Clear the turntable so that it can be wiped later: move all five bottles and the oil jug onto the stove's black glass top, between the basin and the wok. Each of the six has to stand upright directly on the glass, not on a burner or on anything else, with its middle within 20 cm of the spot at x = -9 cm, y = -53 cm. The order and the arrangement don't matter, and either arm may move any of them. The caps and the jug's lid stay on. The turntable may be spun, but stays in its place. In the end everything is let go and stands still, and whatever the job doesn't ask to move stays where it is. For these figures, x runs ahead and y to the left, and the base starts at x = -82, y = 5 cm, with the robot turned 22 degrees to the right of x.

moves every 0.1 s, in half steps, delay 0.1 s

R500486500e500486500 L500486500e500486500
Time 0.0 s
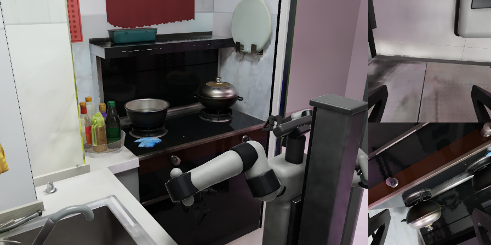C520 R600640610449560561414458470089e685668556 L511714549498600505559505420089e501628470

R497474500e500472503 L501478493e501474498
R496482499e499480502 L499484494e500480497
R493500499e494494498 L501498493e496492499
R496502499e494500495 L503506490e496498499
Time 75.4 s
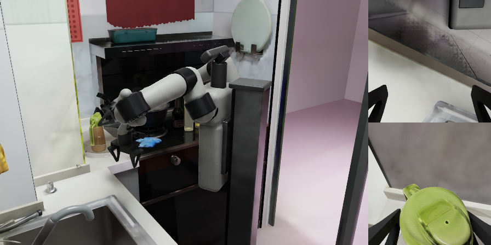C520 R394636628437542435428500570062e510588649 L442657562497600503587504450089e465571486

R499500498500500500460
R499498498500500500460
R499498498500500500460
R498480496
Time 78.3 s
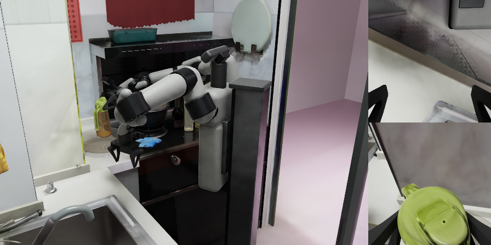C520 R405617630433542439433501574059e524574655 L442657561497600503587504450089e465571486

R621498578503536501490
R622496575503542501490
R621494574502546499490
R623496573502550499490
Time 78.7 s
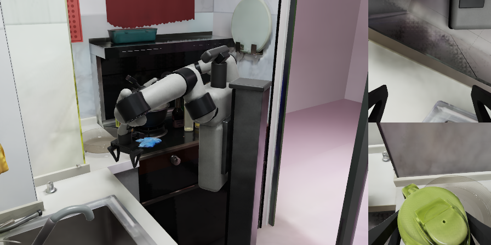C520 R429618643420543459455501589059e550565659 L442657561497600503587504450089e465571486

R623494573503552501490
R625496572501552502490
R625496574501550502490
R625500574503552501490
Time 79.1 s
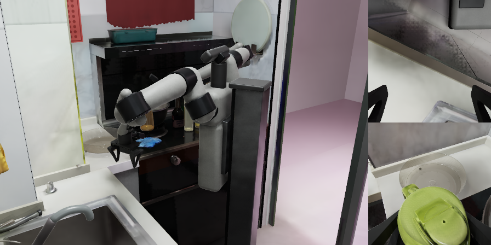C520 R457618657410543493492501600059e575557650 L442657561497600503587504450089e465571486

R624504575503552501490
R621512574503548501490
R620516576502548499490
R621522574502544499490
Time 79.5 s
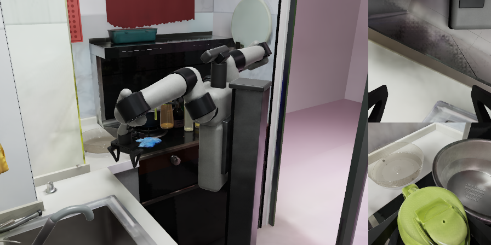C520 R478621670412543521524501597059e590554640 L442657561497600503587504450089e465571486

R618524568503538501490
R616530569502532499490
R617536571501530497490
R599542558501522497490
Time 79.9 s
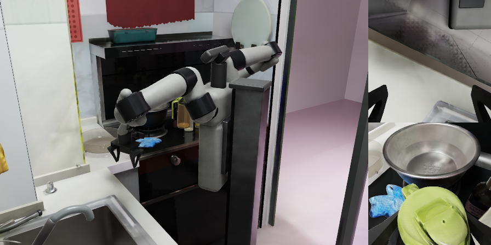C520 R501625683420542543548501588059e597552631 L442657561497600503587504450089e465571486

R575546539501516497490
R543560520499508498490
R520572508
R505564497
